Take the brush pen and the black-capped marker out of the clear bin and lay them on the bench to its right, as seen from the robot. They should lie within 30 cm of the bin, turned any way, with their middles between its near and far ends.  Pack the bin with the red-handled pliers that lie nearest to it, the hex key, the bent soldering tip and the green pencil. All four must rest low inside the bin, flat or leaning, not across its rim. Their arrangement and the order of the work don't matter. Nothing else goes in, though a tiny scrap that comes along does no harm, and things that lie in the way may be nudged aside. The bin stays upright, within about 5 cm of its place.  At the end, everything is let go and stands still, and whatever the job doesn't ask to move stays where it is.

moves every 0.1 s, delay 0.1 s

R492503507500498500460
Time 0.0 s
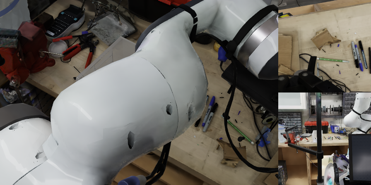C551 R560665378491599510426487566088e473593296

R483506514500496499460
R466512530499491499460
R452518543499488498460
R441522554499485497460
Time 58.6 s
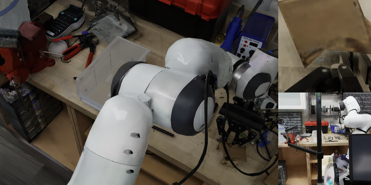C551 R571762405477590462415501552019e510638364

R500500500500499500481
R501500499500499500484
R502500499500500500493
R502500499
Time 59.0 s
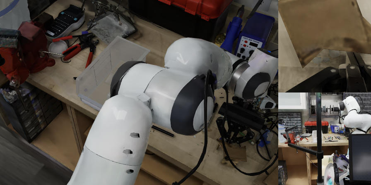C551 R571762406478590462414501552004e509638364

R502500499
R502500499
R502500499
hold
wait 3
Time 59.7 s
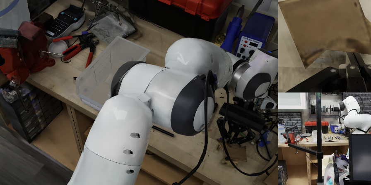C551 R572762405478590462414501552004e510638364

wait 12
R502495505
R505489510
R509477518
R511467522
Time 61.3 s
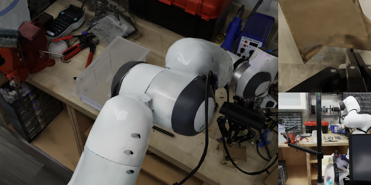C551 R572761407478590463414500551004e510638364

R505450517
R500438510497500501497
R483430512498495501497
R469426517499490500497
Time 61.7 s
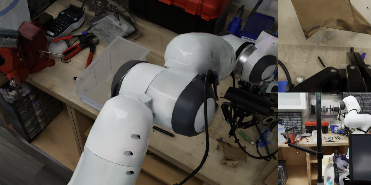C551 R574749413479591464413499550004e509636363

R449439530500483500497
R434454539501477501497
R423474542501472501497
R420488541501470501497
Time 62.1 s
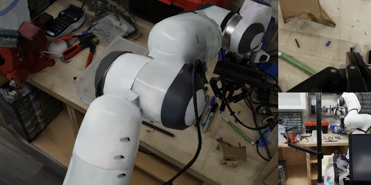C551 R562731426485592465406498534004e502627361

R421495538501469500497
R425497538503469500497
R427497538504469500497
R428496538504469500497
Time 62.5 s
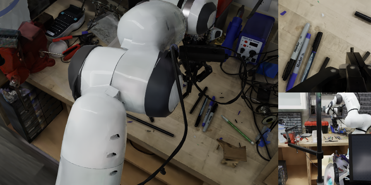C551 R536729442496593465400496502004e491624363

R429495538505469500497
R429495539505469499497
R429496540505469499497
R430496542504469499497
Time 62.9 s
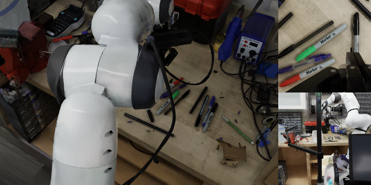C551 R511727456505596471405496470004e482623365

R435496542504471499497
R440498544504473499497
R457503536503480499497
R471508529501485499497
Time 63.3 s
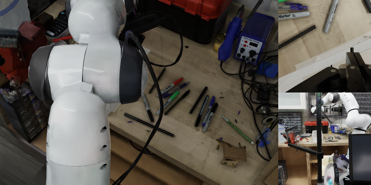C551 R488724467512597479418498443004e475624366

R489510518500491499497
R500510512499495498497
R504509507
R504507505
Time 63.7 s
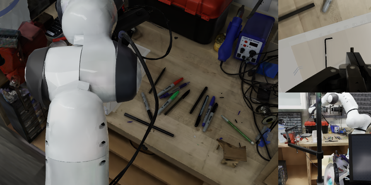C551 R482725472514597482424499435004e473627368

R504506503
R504506503
R503505502
R502504500
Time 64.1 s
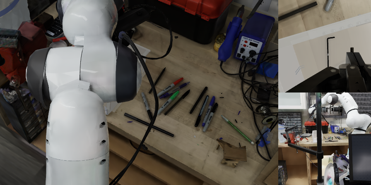C551 R483726473515597482424500435004e473628369

R501501499
R500499498
R500497497
R500497497
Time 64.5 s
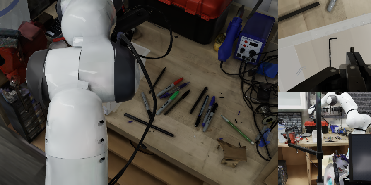C551 R483727474516597482425500434004e472630370

R500498498
R500499498
hold
hold
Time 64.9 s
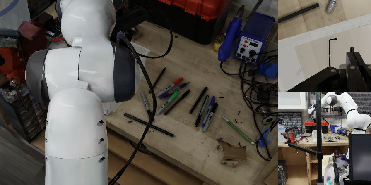C551 R483727474516597481424500434004e472630371

R500511498
R500523498
R500543499
R500560500501501501497
R500565503
R500562503503502501497
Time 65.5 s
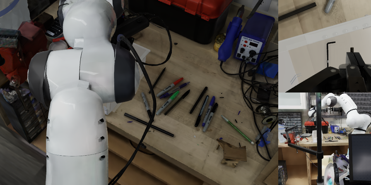C551 R483737472516596479425498434004e472633372

R500551504503503500497
R500541504504503500497
R499531505504503500497
R499526505504503500497
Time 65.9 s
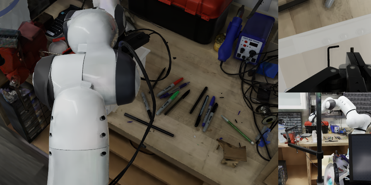C551 R484752472516596479425498434004e472640376

R499523505503503500497
R500521505503503500497
R500516506504503500497
R500510507504503500497
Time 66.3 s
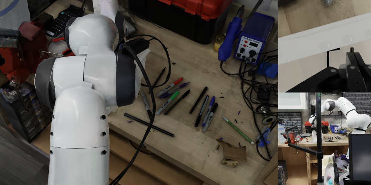C551 R484758472516596478425498434004e472643377

R500506507504503500514
R499504506504503500512
R499504506504503500511
R499504506504503500500
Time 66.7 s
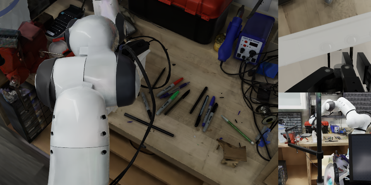C551 R484759472516596479425498434015e472643377

R500504504502503500500
R500504501
R500503500
hold
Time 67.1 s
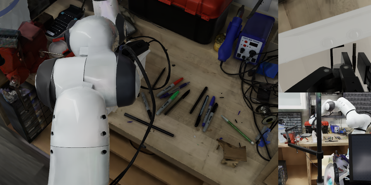C551 R484760473516597481423500436016e472644377

hold
hold
hold
hold
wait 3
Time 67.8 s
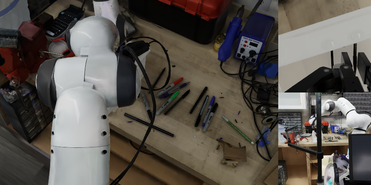C551 R484761473515597481423500436016e472644378

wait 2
R500488497
R500477494
R500452491
R499430486
R499411482
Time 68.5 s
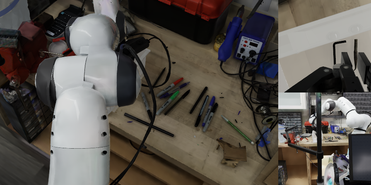C551 R484755475516597483423501436016e472641376

R499401480
R508411477498499501500
R518425475
R538455468499498503500
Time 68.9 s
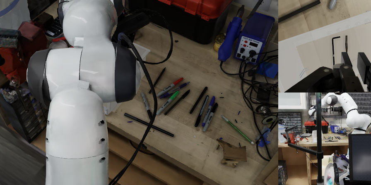C551 R485728474516597484422503438016e473629370

R555480463499498503500
R568501453500498504500
R573512448502498505500
R574516444503498505500
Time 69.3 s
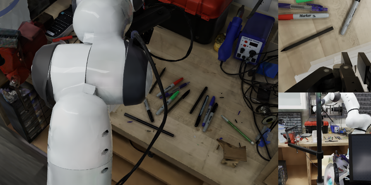C551 R502720467514598485422502438016e479621363

R572515442504499505500
R569513443504499506500
R566512444505499506500
R566511446505499506500
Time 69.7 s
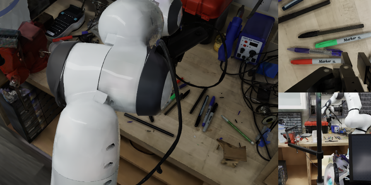C551 R528726453512598487422501438016e487615356

R566511447506499506500
R567512449506499506500
R568512450506499506500
R568512452506499506500
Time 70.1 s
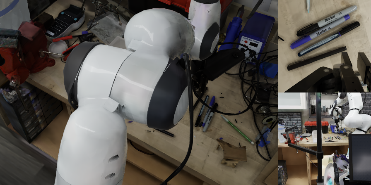C551 R552731438508599490421501438016e495613350

R569512454507499505500
R570514457507499505500
R571518459507499505500
R561531467506499504500
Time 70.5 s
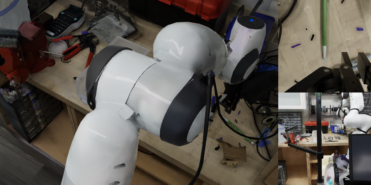C551 R574735423504600495421500439016e503614346

R553542476505499503500
R534545490504499503500
R519544501503499502500
R509529509503498501500
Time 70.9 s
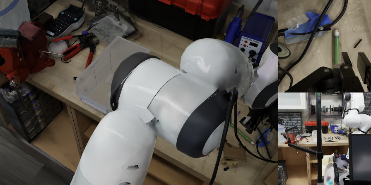C551 R589746412502600497421500439016e512618346

R505515511503498501500
R504503510503499501500
R504498508503499501500
R504497506503499501500
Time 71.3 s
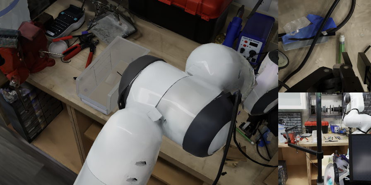C551 R590752413502600498421500439016e514622348

R503499505503499501500
R502500503
R502501501
R503501499
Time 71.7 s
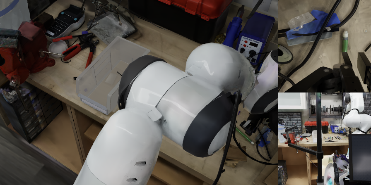C551 R590751415501600500422501438016e515622348

R502501499
R502501499
hold
hold
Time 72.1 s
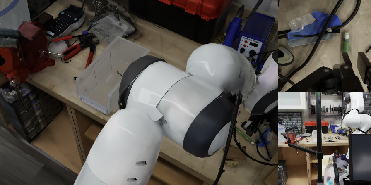C551 R591751414501600500422501438016e515623348

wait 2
R500504500
R500509499500501500500
R501515499
R501519499
R502520499499501500500
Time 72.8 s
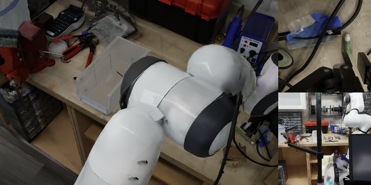C551 R591754414501600501421501438016e515624349

R502515500
R502512501
R501509502
R501509501
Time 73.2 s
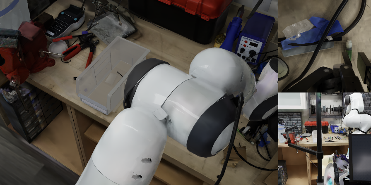C551 R591759414501600500421500438016e517627350

R500507501
R500507501
R500507501
R500506501
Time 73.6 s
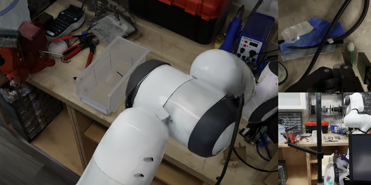C551 R592761414501600500421500438016e517628351

R499505501
R499503501
R499501501
hold
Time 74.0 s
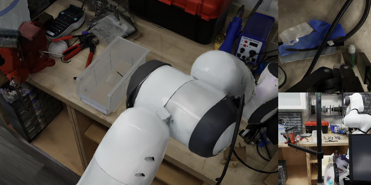C551 R592763414501600500421500438016e518629351

hold
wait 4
R499500501500501500484
R499500501500501500484
R499500501500501500487
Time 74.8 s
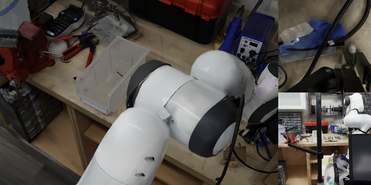C551 R592763414501600500421501438010e518629351

R500500501500501500493
R500500500500501500493
R500500500500500500493
hold
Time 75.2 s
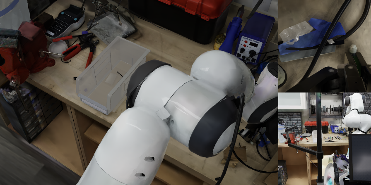C551 R591763414501600500421501439007e518629351

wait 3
R498489498
R496478496
R487453496500501500493
R476431495500502499493
R454424502500504498493
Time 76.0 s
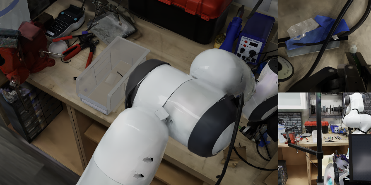C551 R592758416502600502420503440007e516626350

R434425507499506496493
R416442513498507494493
R408458515498508493493
R406470514498509492493
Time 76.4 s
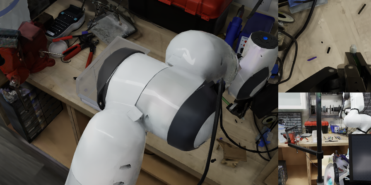C551 R577738425507600504417508445007e504614346

R410475513500510490493
R413476512501511489493
R415475512502511489493
R417474513502511489493
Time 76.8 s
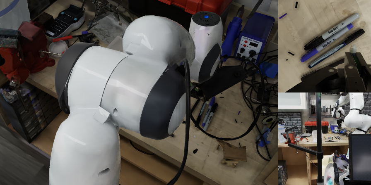C551 R549731435515599503413515454007e490607343

R419473514502511489493
R420473514502511489493
R422474513501511490493
R423473513500511490493
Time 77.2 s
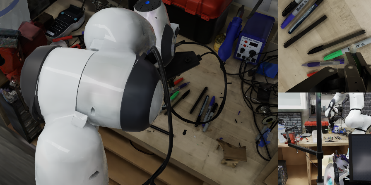C551 R521725444525597505410525464007e480603341

R424472516500512489493
R426471520500512488493
R427472523500512488493
R438477523499511489493
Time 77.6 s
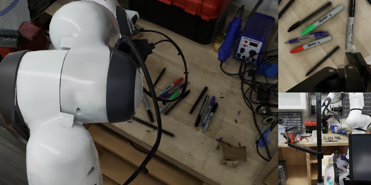C551 R494718451533594504409533474007e472603342

R449484523499509489493
R472505518499507491493
R489523512499505493493
R502543506498504494493
